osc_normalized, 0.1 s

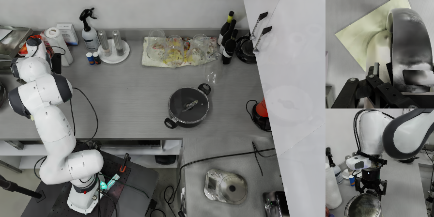R 426 492 173, -10 17 -98, -87 -49 0, 71. Camera -122 -452 1474, 42 16 -89, 35 -94 0

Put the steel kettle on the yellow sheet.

[0.021, -0.039, 0.066, 0.000, 0.000, 0.000, -0.59]
